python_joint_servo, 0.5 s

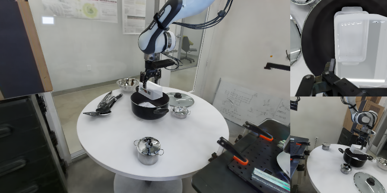R joints 15 42 -11 -95 10 136 -3, 682 69 178, 0 0 -100, -7 100 0, 79. Camera 45 542 509, 74 -51 -45, -55 -83 2
arm.servo_j([0.263, 0.729, -0.186, -1.657, 0.172, 2.379, -0.060])
arm.gripper.move(0.079)

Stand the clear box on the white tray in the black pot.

arm.servo_j([0.237, 0.871, -0.153, -1.615, 0.199, 2.488, -0.073])
arm.gripper.move(0.039)
